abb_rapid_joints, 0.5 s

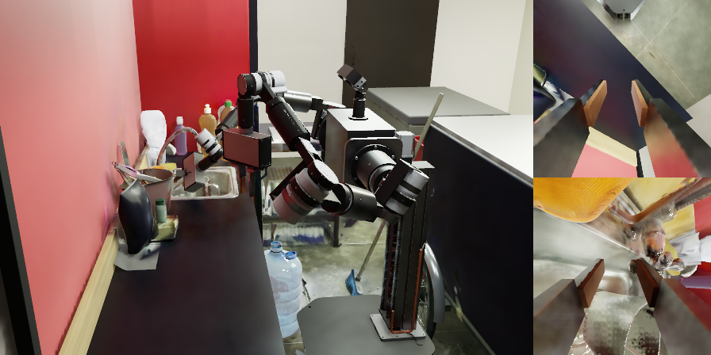R joints 12 101 -27 -58 64 91 53, 679 -262 15, 60 -54 -58, 4 -71 70, 35. L joints -32 53 -13 -90 -120 120 73, 430 445 251, -1 0 -100, -67 74 1, 28. Camera 512 1775 774, -9 -93 -34, -99 10 0
T_ROB_R: MoveAbsJ [11.6,100.9,-26.9,-58.4,64.3,91.0,52.7], vmax, fine, tool0;
T_ROB_R: g_MoveTo 34.9;
T_ROB_L: MoveAbsJ [-31.6,53.4,-13.5,-90.2,-119.5,120.3,73.1], vmax, fine, tool0;
T_ROB_L: g_MoveTo 28.0;

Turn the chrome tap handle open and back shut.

T_ROB_R: MoveAbsJ [10.5,100.1,-24.9,-58.7,62.1,92.1,52.3], vmax, fine, tool0;
T_ROB_R: g_MoveTo 34.4;
T_ROB_L: g_MoveTo 28.1;
